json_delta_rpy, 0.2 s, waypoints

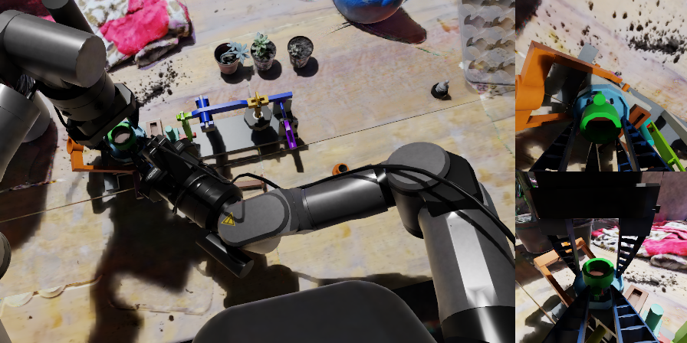R 471 147 102, 74 62 -26, 64 -77 0, 25. L 497 175 108, 1 0 -100, 57 -82 0, 55. Camera 144 -7 841, 30 -6 -95, -21 -98 0

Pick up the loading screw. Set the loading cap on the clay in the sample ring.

{"right": {"position": {"x": -2.9, "y": 1.1, "z": -0.2}, "rotation": {"roll": 0.1, "pitch": 0.2, "yaw": 0.3}, "grip": 0.26}, "left": {"grip": 0.61}}
